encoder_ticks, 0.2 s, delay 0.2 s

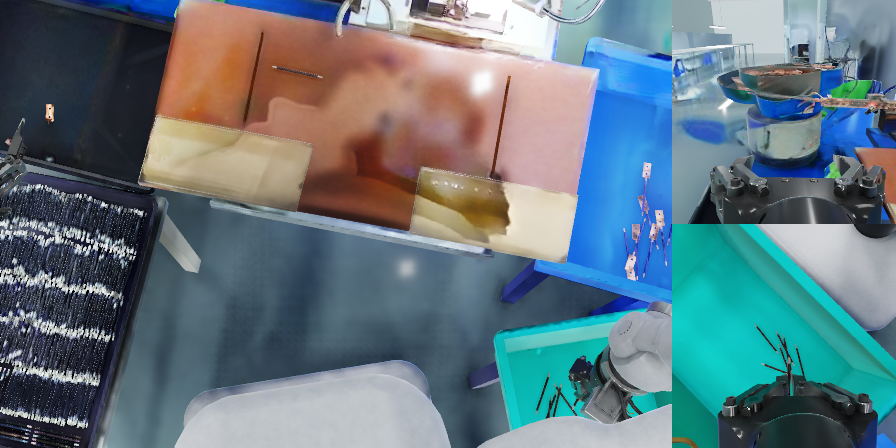R joints -97 -18 -8 116 -28 4 -21, 95 -432 -189, -13 5 -99, 70 71 -6, 3. L joints 76 -45 -49 -121 -50 34 6, 541 326 154, 93 -25 -27, -26 -96 -1, 88. Camera 85 -47 1136, 25 -4 -97, -15 -99 0
949,1840,1961,3368,1731,2098,1815,3,2911,1541,1488,674,1482,2439,2118,88

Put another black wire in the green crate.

938,1866,1971,3348,1724,2104,1806,0,2911,1541,1488,674,1482,2439,2118,88
